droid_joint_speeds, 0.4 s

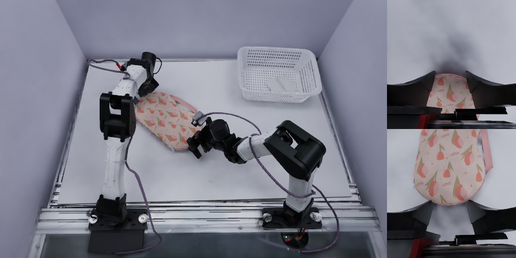R joints 45 109 44 35 -6 -3, 307 28 22, 53 68 -51, 78 -62 -1, 87. L joints -10 142 126 -57 -25 -54, 524 268 34, 29 39 -87, 76 -65 -4, 85. Camera -167 42 954, 49 0 -87, -1 -100 0

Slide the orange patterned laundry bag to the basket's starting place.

[0.24, 0.53, 0.89, -0.40, 0.39, 0.19, 0.00, 0.23, 0.10, 0.03, 0.53, -0.05, 0.55, 0.02]
